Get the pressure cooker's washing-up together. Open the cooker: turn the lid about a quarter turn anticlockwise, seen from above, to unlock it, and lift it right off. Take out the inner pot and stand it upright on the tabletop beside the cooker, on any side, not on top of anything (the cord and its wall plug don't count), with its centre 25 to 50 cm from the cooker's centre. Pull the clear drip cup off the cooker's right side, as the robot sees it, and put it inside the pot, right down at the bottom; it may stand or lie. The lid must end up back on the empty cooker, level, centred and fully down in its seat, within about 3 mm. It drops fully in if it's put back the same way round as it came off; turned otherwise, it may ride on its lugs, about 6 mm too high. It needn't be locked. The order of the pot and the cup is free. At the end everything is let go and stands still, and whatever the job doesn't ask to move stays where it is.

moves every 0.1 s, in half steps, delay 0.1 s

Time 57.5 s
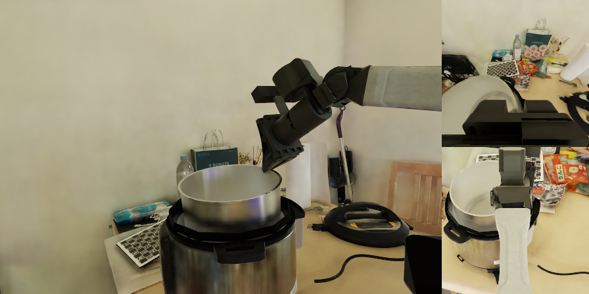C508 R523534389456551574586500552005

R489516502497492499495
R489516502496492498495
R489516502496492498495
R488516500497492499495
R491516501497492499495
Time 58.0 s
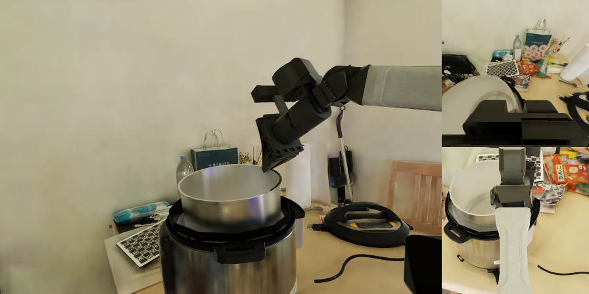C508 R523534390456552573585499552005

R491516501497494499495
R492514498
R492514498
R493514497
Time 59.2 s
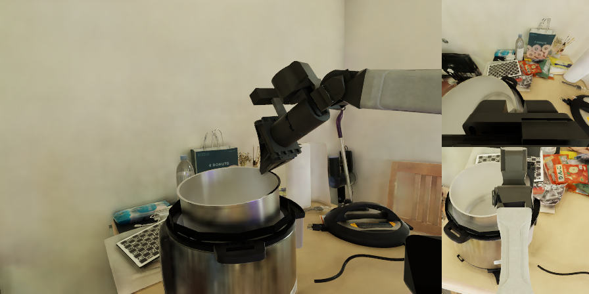C508 R522535390453552572584500555005

R502504496
R502504496
R502502496
R502502496
R502502496
R502502496
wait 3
R502496496
R501492497501500497495
R501488497
R501482497
R501478497502500496495
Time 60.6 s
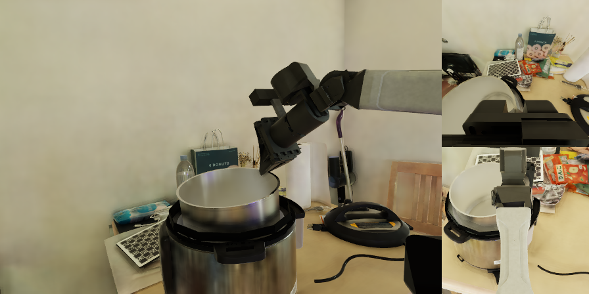C508 R522536390454552572584500554005

R502472496
R502468496
R505464497
R505460497506500498495
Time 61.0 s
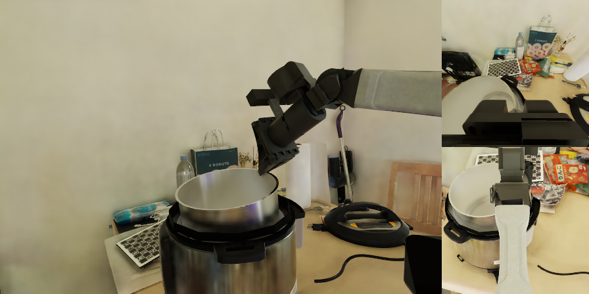C508 R521536390455554571584499554005

R505456497506500498495
R504456500507500500495
R503458498507500500495
R505460497508498502495
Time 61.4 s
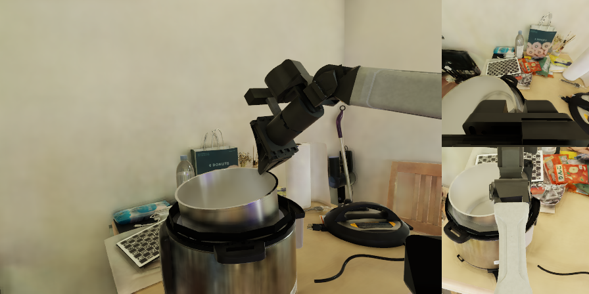C508 R521535390456556570584498554005

R505460497508498502495
R504460500509498504495
R504460500509498504495
R503460498509498504495
R503462498509498504495
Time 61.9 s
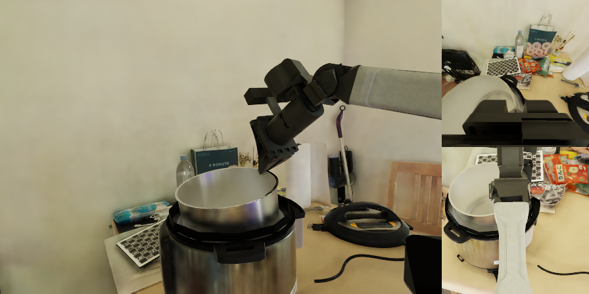C508 R521535389456556571584498554005

R503466501508498502495
R503472501507500503495
R503474501505500504495
R501486502
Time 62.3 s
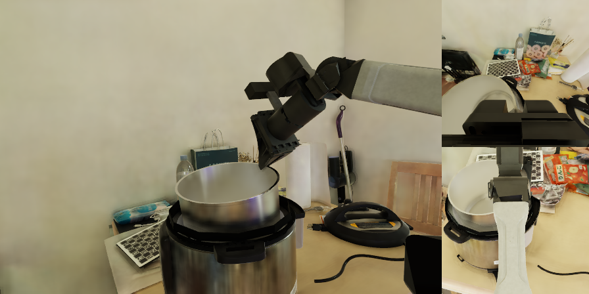C508 R521532389456554571583496555005

R501492502
R501492502
R500492500
R500492500
R498492501
R501492502
R500492500
R501494502
R500494500
R498494501
R498494501
R498494501
R498494501
R500490500504500502495
R499486498
R499482498507502500495
R497484499507502500495
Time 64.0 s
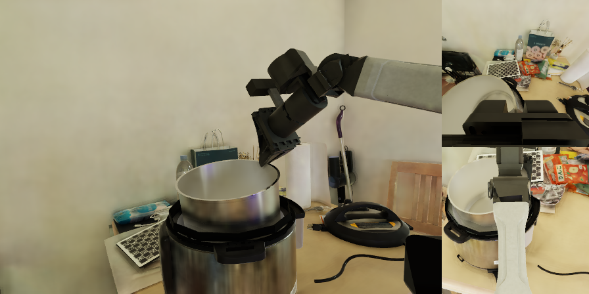C508 R522530389455553572584497555005

R494486499509502499495
R492486498511500498495
R492484498511500498495
R492486498511500498495
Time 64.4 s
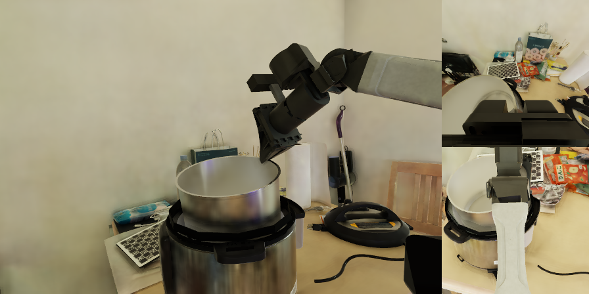C508 R522528388455551573584496554005

R490488499511502495495
R489490498511502495495
R489492498511502495495
R489490498513502494495
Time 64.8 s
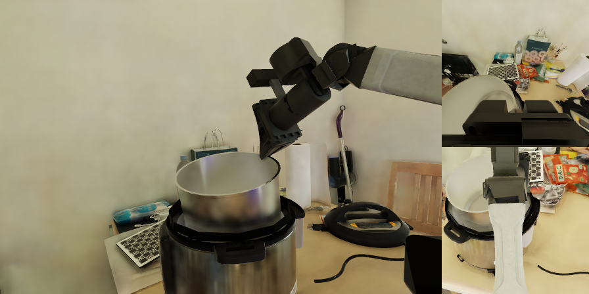C508 R522526387456549575584494554005

R489488498513502494495
R489488498513502494495
R489488498513502494495
R491488496513502494495
